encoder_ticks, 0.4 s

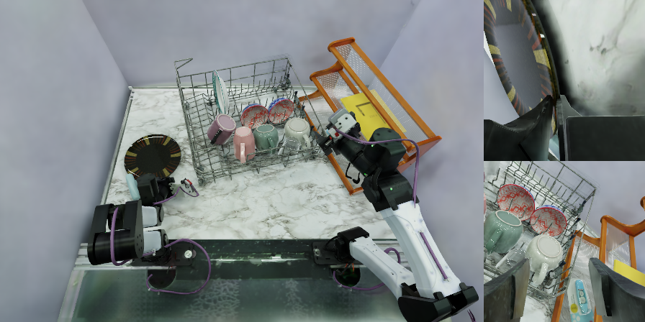R joints 17 44 53 -15 -12 -32, 285 -200 347, 87 48 -12, 47 -73 50, 60. L joints 8 75 2 38 9 82, 277 354 18, 82 -4 -57, -57 -20 -80, 8. Camera -166 47 948, 49 -1 -87, -1 -100 1
2237,2549,2648,1878,1911,1687,60,2140,2904,2074,2481,2153,2986,8

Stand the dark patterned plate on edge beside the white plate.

2237,2549,2648,1878,1911,1687,60,2137,2829,2097,2328,2158,2974,0
